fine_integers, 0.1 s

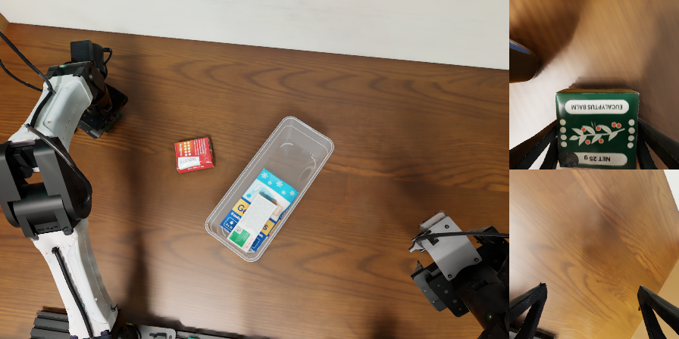R 232 -303 214, 49 -11 -86, 59 -68 43, 87. L 497 432 12, 13 30 -95, 89 -45 -2, 62. Camera 156 -1 761, 31 5 -95, 12 -99 -1
23168,-30338,21432,25639,10550,6146,8724,49657,43151,1202,-24884,-15302,-3980,6185

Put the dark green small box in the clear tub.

23175,-30320,21430,25644,10565,6136,8812,49790,43144,1393,-24882,-15306,-3979,5537
